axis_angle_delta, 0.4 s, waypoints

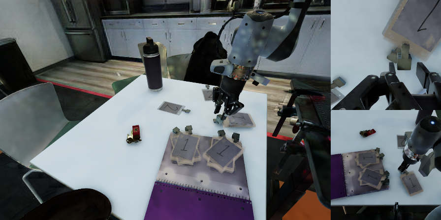R 438 15 51, 15 6 -99, -75 66 -8, 37. Camera 403 541 467, 37 -70 -61, -91 -42 -7

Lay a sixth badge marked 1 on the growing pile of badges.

position: 0.4 0.5 3.3; rotation: -0.02 0.04 -1.00 5.8; gripper: 3.6
